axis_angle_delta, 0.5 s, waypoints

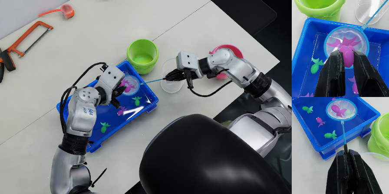R 239 -186 149, 51 66 -56, 79 -61 -1, 4. L 320 -57 141, 10 -72 -69, -99 -11 -3, 15. Camera 96 39 726, 24 -21 -95, -66 -75 0

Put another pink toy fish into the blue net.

right position: 0.0 0.0 0.0; rotation: -0.03 -0.68 0.73 0.1; gripper: 0.0
left position: 0.2 -0.9 -1.4; rotation: 0.53 -0.81 0.25 1.2; gripper: 0.7
